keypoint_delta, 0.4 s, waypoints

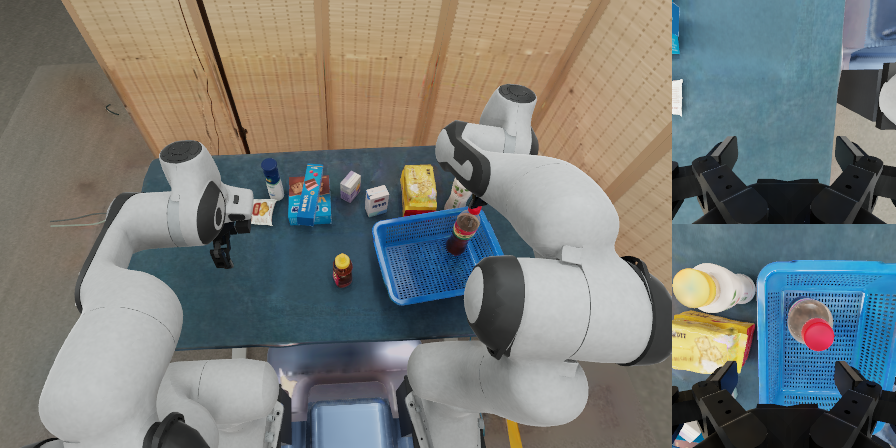R 320 845 601, -3 100 2, 19 3 -98, 85. L -270 822 429, 1 100 -5, 5 -5 -100, 85. Camera 1122, -2 86 51, 100 2 0

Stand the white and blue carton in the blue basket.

R377573589460500486476494481
